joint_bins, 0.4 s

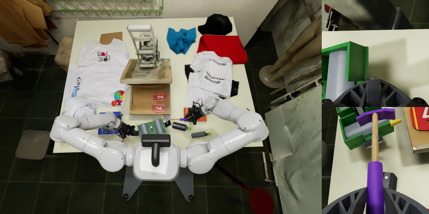R joints 47 -37 -89 -111 68 -8 46, 275 -199 195, -17 62 -77, 97 -3 -24, 19. L joints -30 -27 85 -116 37 -37 5, 168 181 109, -26 -62 -73, -25 78 -57, 10. Camera -15 -31 1343, 32 2 -95, 2 -100 -1

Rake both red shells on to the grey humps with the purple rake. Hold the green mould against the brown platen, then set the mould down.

116 118 144 141 138 134 132 0 128 128 128 128 128 128 128 0
